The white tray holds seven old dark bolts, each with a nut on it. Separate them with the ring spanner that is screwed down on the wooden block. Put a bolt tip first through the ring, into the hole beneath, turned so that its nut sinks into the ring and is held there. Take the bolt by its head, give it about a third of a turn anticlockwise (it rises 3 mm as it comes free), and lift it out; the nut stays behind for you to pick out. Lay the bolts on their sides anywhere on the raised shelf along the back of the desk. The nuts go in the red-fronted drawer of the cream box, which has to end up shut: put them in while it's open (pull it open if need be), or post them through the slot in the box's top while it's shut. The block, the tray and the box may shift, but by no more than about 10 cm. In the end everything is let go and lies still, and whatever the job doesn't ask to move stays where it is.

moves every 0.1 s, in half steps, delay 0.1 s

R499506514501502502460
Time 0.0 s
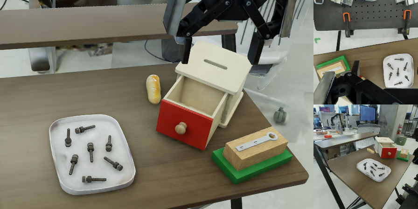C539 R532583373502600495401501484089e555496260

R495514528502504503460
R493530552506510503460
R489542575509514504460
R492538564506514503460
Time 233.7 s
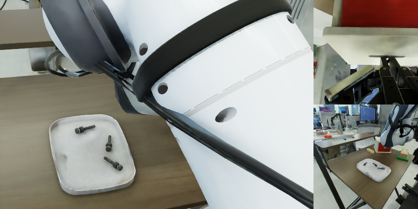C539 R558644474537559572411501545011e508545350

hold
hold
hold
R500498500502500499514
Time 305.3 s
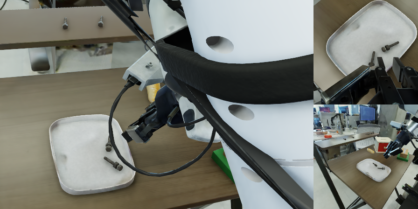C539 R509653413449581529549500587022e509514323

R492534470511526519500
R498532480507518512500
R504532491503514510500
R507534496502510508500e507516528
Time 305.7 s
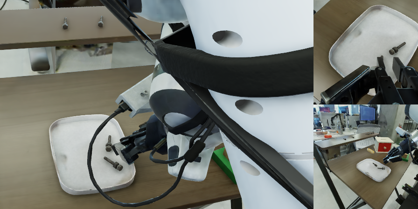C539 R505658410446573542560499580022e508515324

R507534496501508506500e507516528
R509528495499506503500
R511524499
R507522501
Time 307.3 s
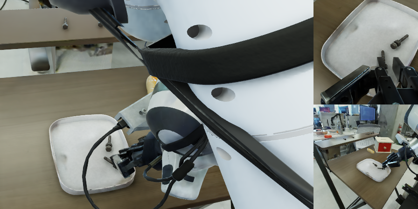C539 R506666410446571546564500577022e507520329

R496498497
R496498497
R498498497
R498498497
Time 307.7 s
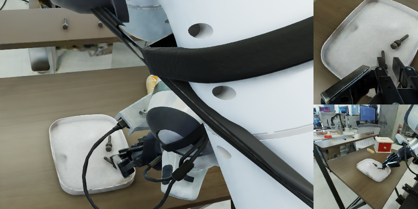C539 R505666410446571545564500577022e507520329

R501498497
R501498497
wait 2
R499500498
R497504499
R497508502
R495510503
R493514504
R494518506
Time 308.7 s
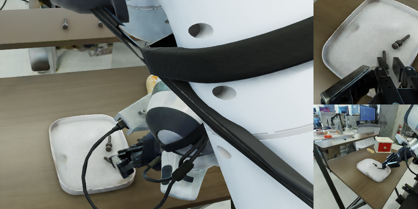C539 R505666410446571545564500577022e507520329

R497520506
R499524507
R502526508
R503528510
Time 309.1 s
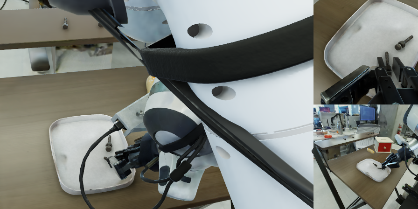C539 R504667409445571544563500578022e506521330

R504524511
R504520511
R504518511
R504516511
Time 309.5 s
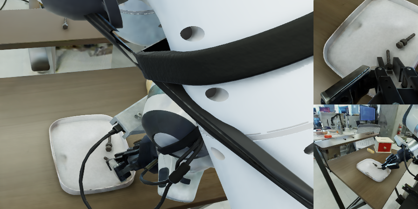C539 R504669409446572543562500578022e505522330

R504514511
R503512510
R501510506
R499506503
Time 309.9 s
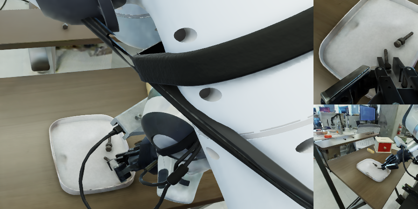C539 R504670410446571545564500577022e505523331

hold
hold
R498496501
R500494500
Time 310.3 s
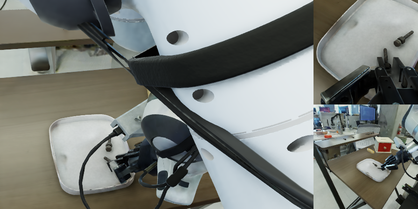C539 R504671411446571545564500577022e504524332

R499496498
R499496498
R501496497
R501496497
R501496497
R501496497501500502478
R501496497501500502478
R501496497501500502482
R501496497500500500487
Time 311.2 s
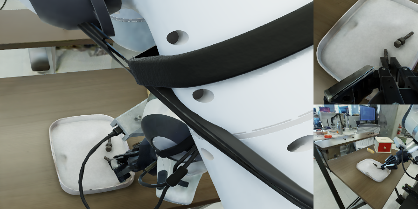C539 R504671411446571545564500577013e504524332

R501496497500500500487
R501496497500500500487
R501480497
R500464500
R505440502495496496490
R511420499491492489490
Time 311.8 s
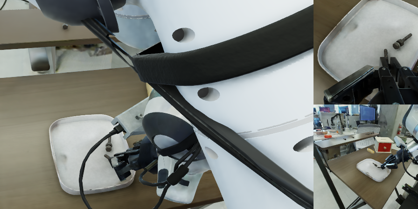C539 R504669411445570545564500577013e506522331

R531414501483488478490
R544412505477486472490
R558422509475486468490
R566434515476486465490
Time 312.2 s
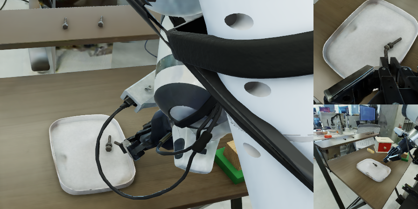C539 R510658412449578536558501582013e512514326

R575448522477484460490
R577456527477484455490e513486486
R580462533480482452490e496498493
R579464538481482451490
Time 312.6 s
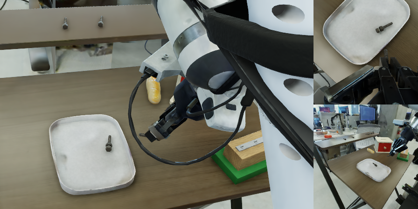C539 R521650412459589519548503587013e518509323

R581468542483482450490
R579470543485482449490
R580476544484480447490
R583482545485480444490
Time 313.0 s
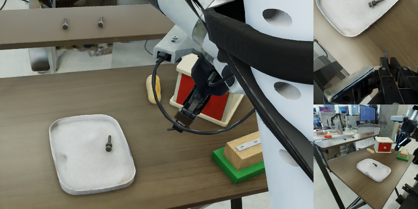C539 R534645414477597507539503592013e518509322

R585484549485478442490
R586484550487478441490
R587484552489478440490e422570525
R588482554491478439490
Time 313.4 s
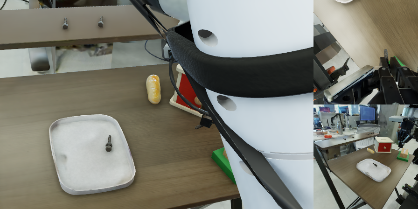C539 R547643417498600498528503596013e512513325

R588482554492478438490
R589480556494476437490
R591482556497476437490
R592482558499476436490
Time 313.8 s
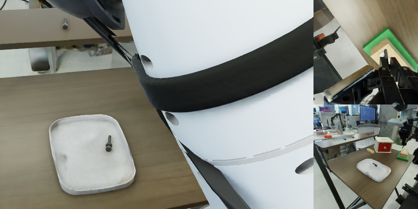C539 R561642419522597493518503598013e506520328

R563482554502480451490
R564484560504478450490
R566486564505476449490
R556486563507478455490
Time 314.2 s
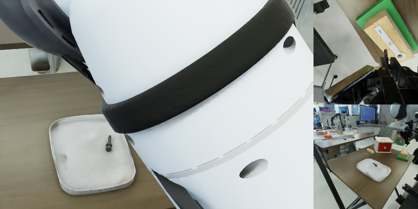C539 R573642421541591492511504599013e500529332

R555494561506478458490e460572518
R548498560506478462490e467572519
R543502561507480464490
R528512558507482471490
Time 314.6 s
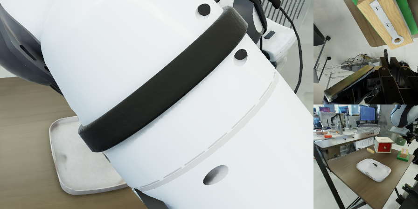C539 R584643424556583495504504600013e495537334

R512518553507484475490
R500520553507486480490
R493516552509486483490
R487514551508488486490
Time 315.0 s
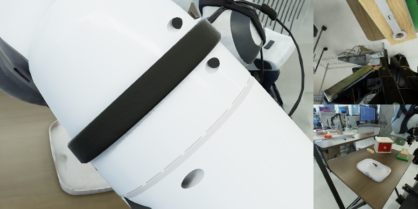C539 R587646424561579496501504600013e494542336

R486514549510490490490
R485514550508492491490
R485516550509492492490
R485510550509492492490
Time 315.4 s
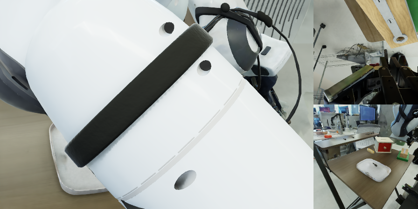C539 R587649424562578496501505600013e493544336

R484506548511492491490
R484502548511492491490
R483500547509492492490
R481500548509492492490
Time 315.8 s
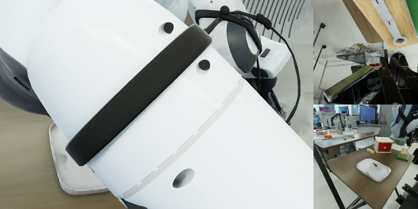C539 R588650425563578496501505600013e493545337

R481500548509492492490
R485502538508492493490
R493502525506494494490
R499500510
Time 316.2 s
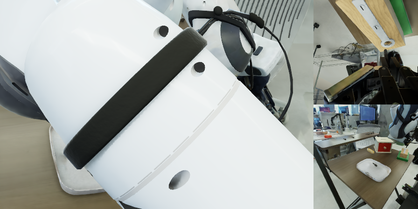C539 R585650430564577501498500600013e493547337

hold
R501496497
R498494497
R498496497
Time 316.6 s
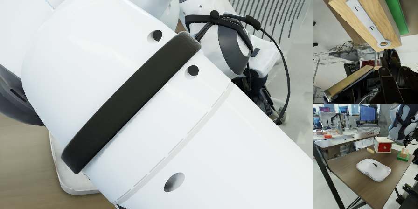C539 R586650431565576502497500600013e492548338

R498496497
R498496497
R498496497
R498496497
R498496497
R498496497
R497498495
R497498495
R497500495
R499500494
R500500496
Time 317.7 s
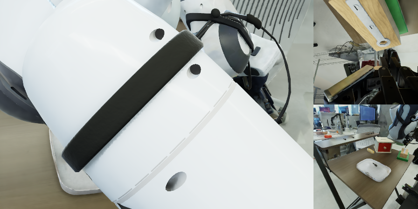C539 R586650431565576502497500600013e492547337

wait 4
R501504502
R501506502
R501510502
R501514502
R501518502
R499520503
R500522504
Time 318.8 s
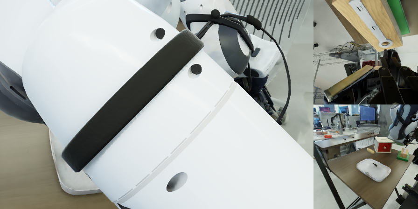C539 R585650430565576502497500600013e492547337

R502524503
R505522504
R506518506
R507516508
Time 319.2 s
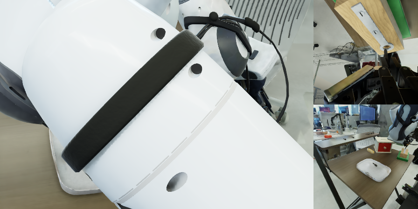C539 R585651429564576502497501600013e492547337

R508514509
R508514509
R508514509
R508514507
R507512508
R504508507
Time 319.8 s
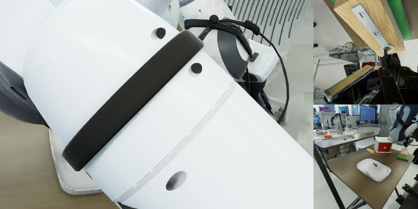C539 R585652429565576502496501600013e492548338

R500504509
R497500506
R496500505
hold
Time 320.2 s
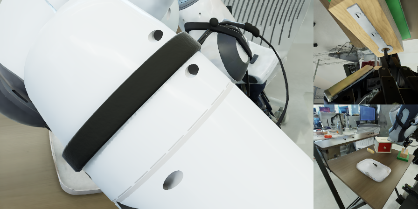C539 R586653431565576502497500600013e492549338

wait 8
R500502496
R500506496
R501508497
R501512497
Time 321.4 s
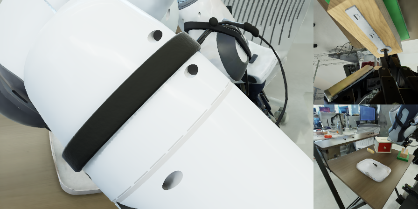C539 R585653431565576502497500600013e492549338

R501512497
R502512499
R501508502
R499506503
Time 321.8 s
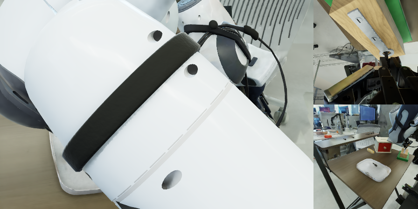C539 R586655430565576502497500600013e492550339

R500504504
R500504504
R500504504
R500504504
R499504503
R499502503
hold
R499502503
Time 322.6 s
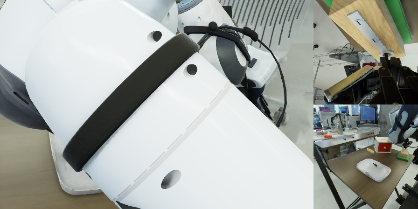C539 R585656430565576501497500600013e492550339

R499506503
R501508502
R501510502
R501508502500500500527
R501504502500500500527
R501502502500500500527
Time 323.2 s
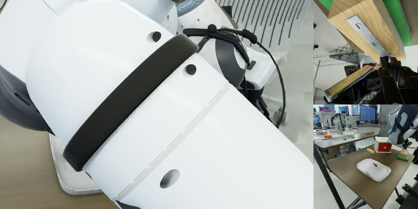C539 R585657430565576501497501600023e493551339

R501498502502500499518
R501490502501502502508
R501482502501504506500
R501474502500512516500
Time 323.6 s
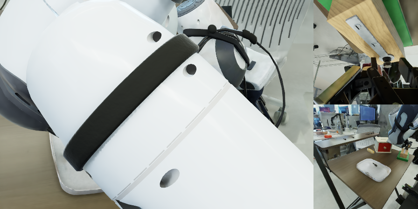C539 R585657430565576501497500600041e493551340

R502468499500518525500
R500472496500526537500
R494478494500530548500
R491482492500532553500
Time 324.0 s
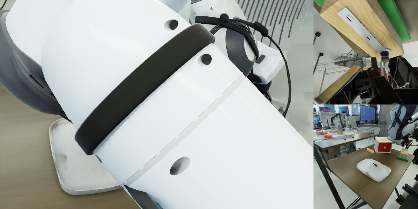C539 R587655431558581498507498600040e497547342

R484488493502532556500
R481490495506530556500
R476492495508530555500
R474494494510530554500
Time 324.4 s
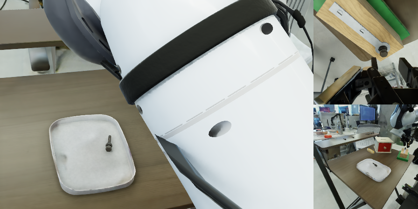C539 R589654431535594493527497596040e511538347

R473492492512528553500
R474496494514528554500
R474498491516528553500
R474502491511518540500
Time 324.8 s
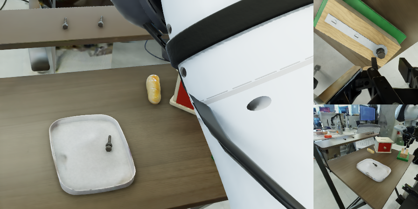C539 R589655432512599498544497590040e521532349

R474504490506508527500
R471506489500502516500
R468510488499498510500
R471510489498496508500
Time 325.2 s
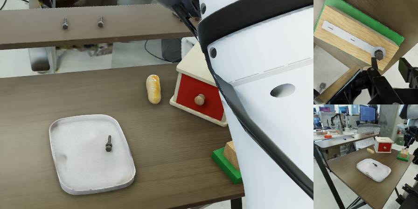C539 R589656432504600501548498588040e527530350

R477506488498498508500
R486502487498498505500
R490500487498498505500
R490500487498498505500
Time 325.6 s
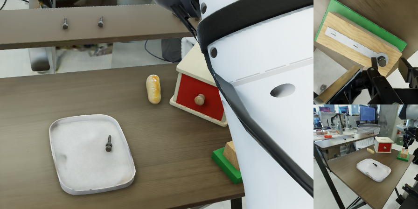C539 R587657432502600500548498588040e526530350

R490500487498498505500
R490500487
R491500489
R491498492
R493496495
